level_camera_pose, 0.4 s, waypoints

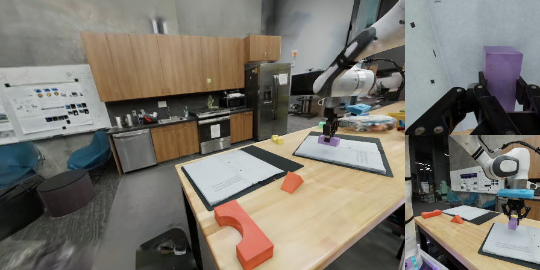R 619 294 667, -2 100 -1, -85 -2 -53, 31. Camera 369, -3 30 95, 100 10 0
R655574417498600499415498447031

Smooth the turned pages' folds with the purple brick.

R667574409500600500417500445000
